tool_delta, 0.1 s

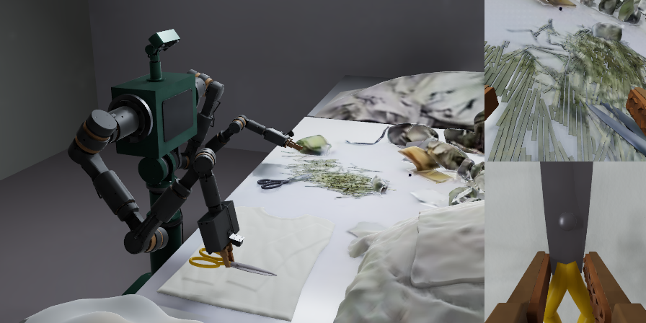R -36 747 1258, 24 97 -10, -38 0 -93, 18. L 244 724 2157, 89 35 -30, -21 -26 -94, 72. Camera 815, 0 34 94, 100 0 0

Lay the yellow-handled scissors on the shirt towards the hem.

R498500511500500500482 L500500500
